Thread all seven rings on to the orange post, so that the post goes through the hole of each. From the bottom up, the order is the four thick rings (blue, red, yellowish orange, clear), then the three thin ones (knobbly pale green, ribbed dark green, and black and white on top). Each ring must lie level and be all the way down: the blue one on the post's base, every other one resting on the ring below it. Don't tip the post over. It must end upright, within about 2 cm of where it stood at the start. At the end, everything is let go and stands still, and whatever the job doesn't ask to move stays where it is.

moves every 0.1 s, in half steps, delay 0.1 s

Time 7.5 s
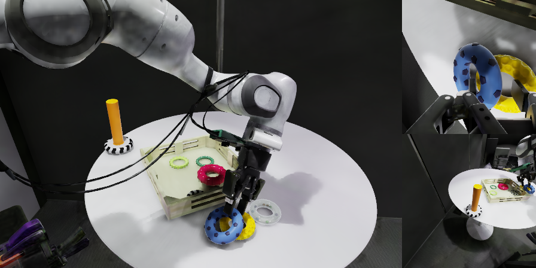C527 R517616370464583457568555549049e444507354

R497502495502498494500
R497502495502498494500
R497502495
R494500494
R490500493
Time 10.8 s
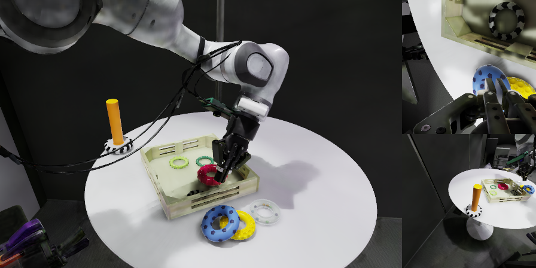C527 R508601385458582461572556541008e441502355

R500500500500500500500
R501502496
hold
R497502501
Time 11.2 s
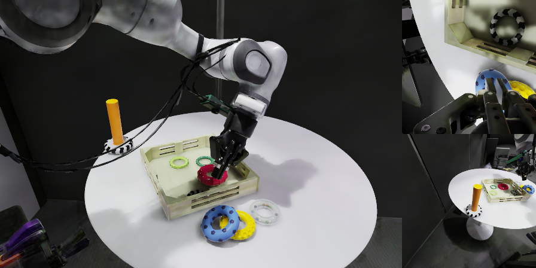C527 R507600386458582461572556540008e440502356

R510506489505512504521
R523510476511526506521
R533514464514538509533
R541516459520546511524
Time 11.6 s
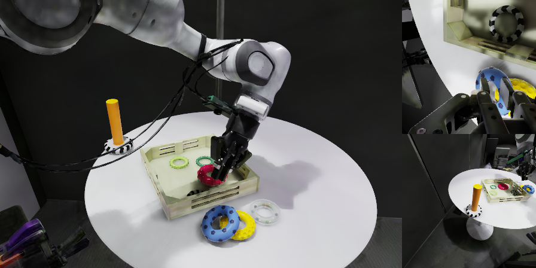C527 R509600383456582464574556537026e442503354

R543516459520548511515
R541514465519548512505
R537512470519548512500
R535512476517546512500
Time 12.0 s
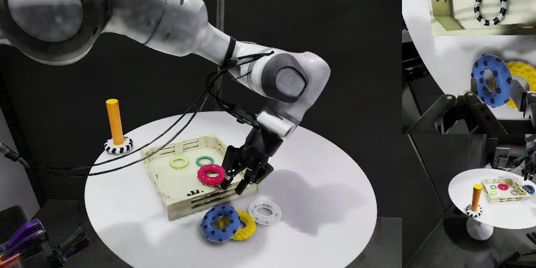C527 R516603375447583482579556525045e448505346

R522508490513534511500
R519506493510522509500
R515504499508514507500
R515502500506510506500
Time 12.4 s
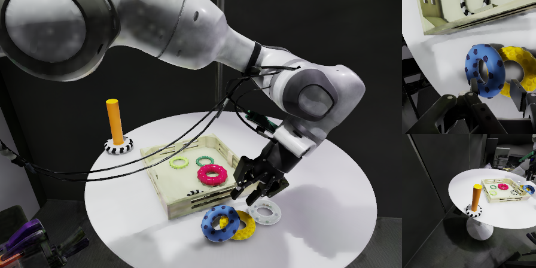C527 R521605369443582495581557516045e453509340

R515502500506510506500
R513500500506508506500
R513502500506508506500
R511502499506508506500
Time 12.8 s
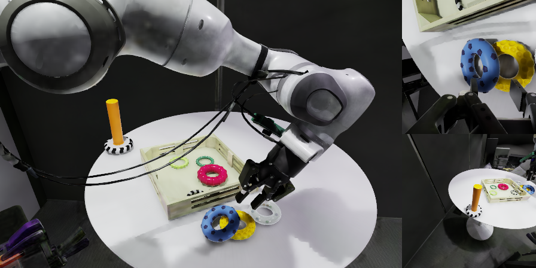C527 R524605367443582496581557514045e455512338

R510502501506508506500
R510500501506508506500
R504498506507506504500
R501498511507506504500
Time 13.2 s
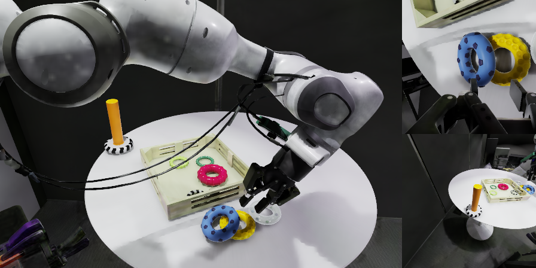C527 R526606365442582496581557513045e456515337

R498496514507506504500
R497496516507506504500
R498496514507506504500
R496496513506506506500
R497498510504504506500
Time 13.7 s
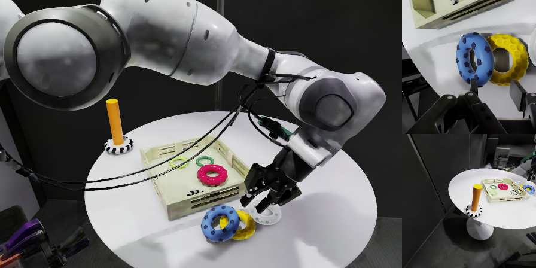C527 R526606365442582498581558513045e457516336

R498498506
hold
hold
hold
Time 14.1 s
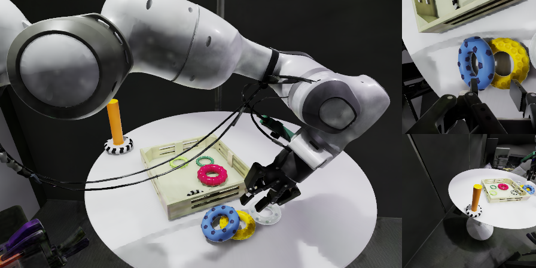C527 R526606366440580500580559513045e457518335

hold
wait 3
R485520501
R472534503
R467542506
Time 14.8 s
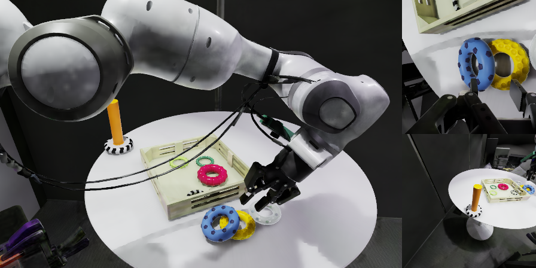C527 R525606367440580500579559513045e457519336

R465544505
R468534502
R471522499
R474514496
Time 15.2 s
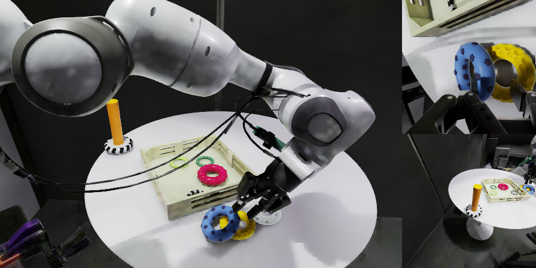C527 R521614368439579499579561512045e456518337

R477510495
R478510495504498495500
R480508496504498495500
R480508496504498495500
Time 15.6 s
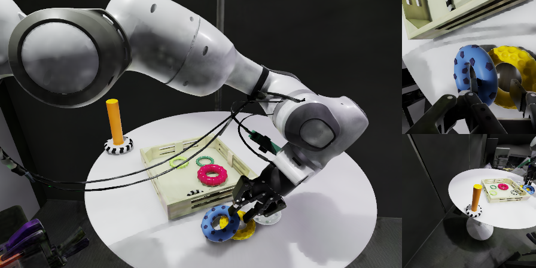C527 R519616368439579500579561511045e456516338

R481508494504496495500
R483506494504496495500
R487502494504496495500
R489498494504496495500
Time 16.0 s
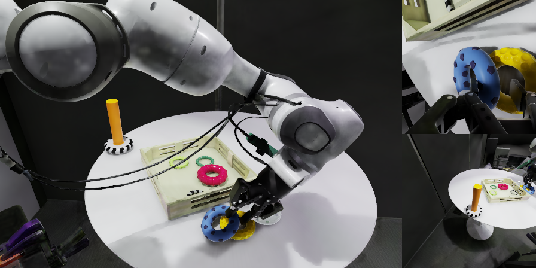C527 R518618368439579500579561510045e455514339

R492498493504494495500
R494496494504494495500
R494498494504494495500
R490498493
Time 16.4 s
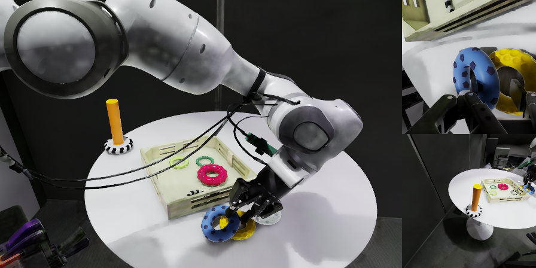C527 R518617369440580501580559511045e454513339

R483504486
R480512483
R483518482
R487516487
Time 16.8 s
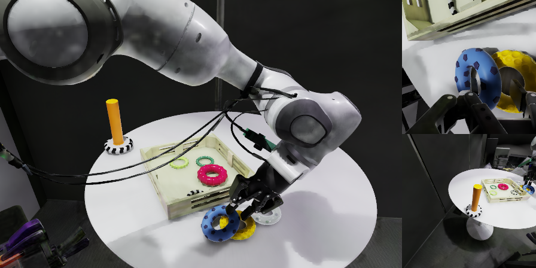C527 R518616368442581501581558514045e453510340

R494510494
hold
R503500503
R505498504
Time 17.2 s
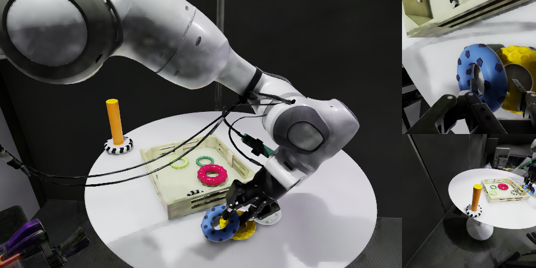C527 R516618367441580500580559513045e453509340

R506498502
R506498502
R506498502
R506500502
R504500501
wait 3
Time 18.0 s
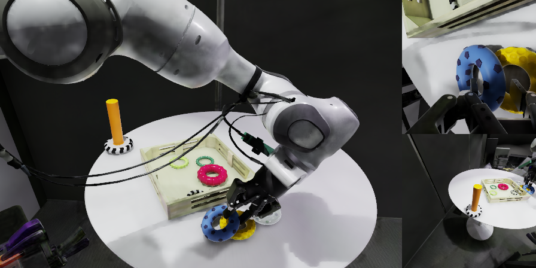C527 R516617367441581500580558513045e453509340

hold
R500502500499502502463
R500502500499502502463
R500502500499502502467
R500502500499502502477
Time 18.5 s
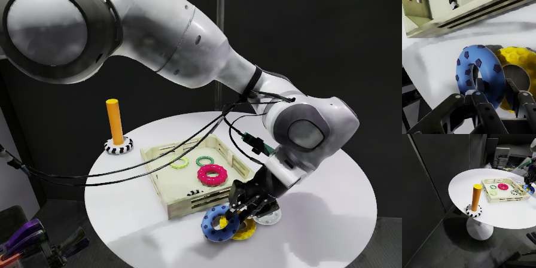C527 R517617367441581500580558513030e453509340

R500502500499502502479
R500502500499502502479
R500502500500502500479
hold
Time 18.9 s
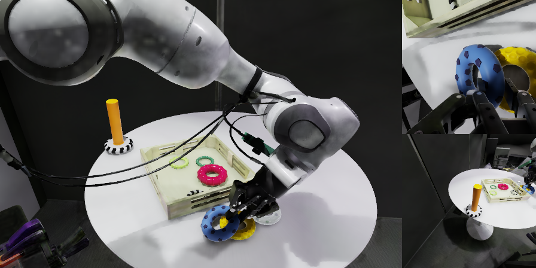C527 R517617367441581500580559513029e453510340

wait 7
R494470504
R491440510501500503490
R464412539500504506490
R434390567499506510490
R417396580498506512490
